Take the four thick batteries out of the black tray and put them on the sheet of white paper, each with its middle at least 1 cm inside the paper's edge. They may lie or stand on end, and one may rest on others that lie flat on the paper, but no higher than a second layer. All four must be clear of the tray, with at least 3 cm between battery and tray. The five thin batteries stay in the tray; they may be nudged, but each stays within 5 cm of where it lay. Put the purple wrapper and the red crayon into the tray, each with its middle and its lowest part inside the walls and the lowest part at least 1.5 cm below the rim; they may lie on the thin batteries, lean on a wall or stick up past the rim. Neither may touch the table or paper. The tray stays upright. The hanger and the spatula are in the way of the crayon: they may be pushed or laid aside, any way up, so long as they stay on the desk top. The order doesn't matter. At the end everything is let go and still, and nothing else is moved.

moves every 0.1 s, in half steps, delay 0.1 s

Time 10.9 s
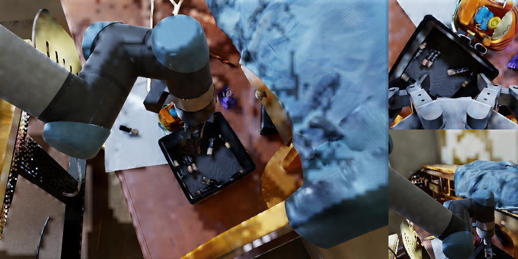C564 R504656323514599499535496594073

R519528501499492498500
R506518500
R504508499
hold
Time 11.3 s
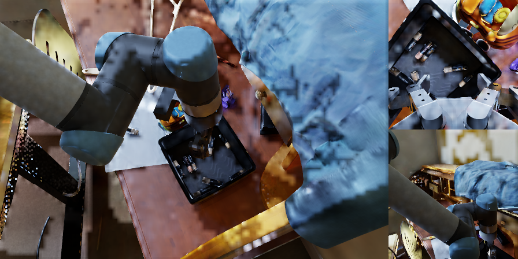C564 R507660323515599500529496596073

hold
R503514497
R505530497
R508552498
R508564498
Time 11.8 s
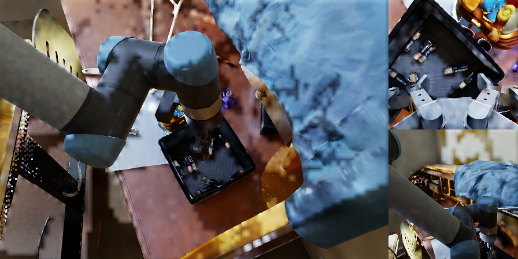C564 R508664323515599500529496596073

R506554498
R504538499
R502516499
R502508499
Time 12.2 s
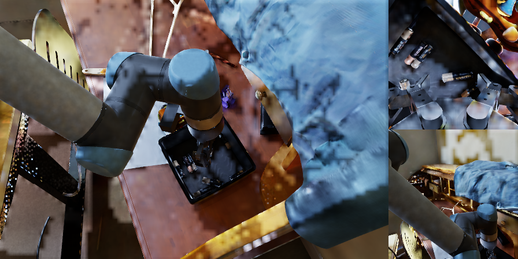C564 R509672323515599500529496596073

R500500500500500500460
R500498500500500500460
R500498500500500500460
R500498500500500500460
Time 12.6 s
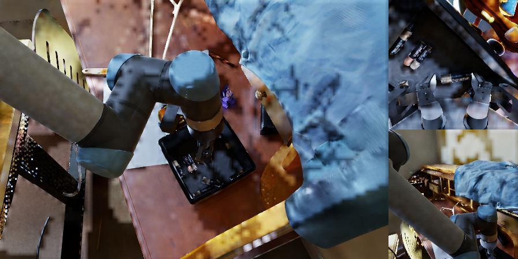C564 R509673323515599500529496596051

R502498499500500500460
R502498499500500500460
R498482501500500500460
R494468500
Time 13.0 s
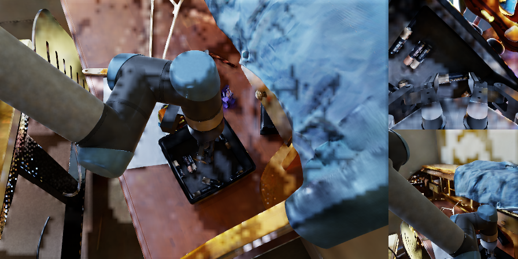C564 R509672323515599500529496596046

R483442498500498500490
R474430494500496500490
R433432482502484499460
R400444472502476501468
